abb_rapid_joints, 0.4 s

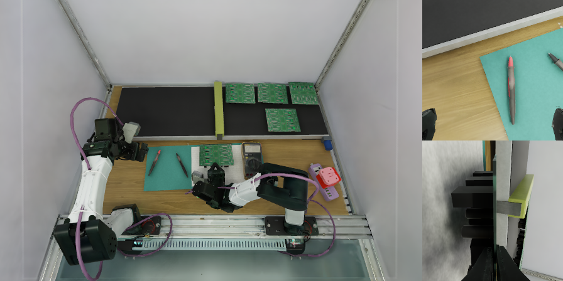R joints 75 107 40 17 65 -44, 233 -10 66, 94 4 -33, 33 2 94, 3. L joints 9 60 51 -51 13 21, 265 305 171, 53 -15 -83, -27 -96 0, 88. Camera -164 7 950, 51 0 -86, 0 -100 0
T_ROB_R: MoveAbsJ [75.4,107.1,40.4,17.5,64.8,-43.7], vmax, fine, tool0;
T_ROB_R: g_MoveTo 2.7;
T_ROB_L: MoveAbsJ [8.7,59.8,51.4,-50.6,13.1,20.6], vmax, fine, tool0;
T_ROB_L: g_MoveTo 87.8;

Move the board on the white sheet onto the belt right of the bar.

T_ROB_R: MoveAbsJ [76.0,94.6,46.4,-9.9,64.5,-42.5], vmax, fine, tool0;
T_ROB_R: g_MoveTo 0.0;
T_ROB_L: g_MoveTo 88.3;
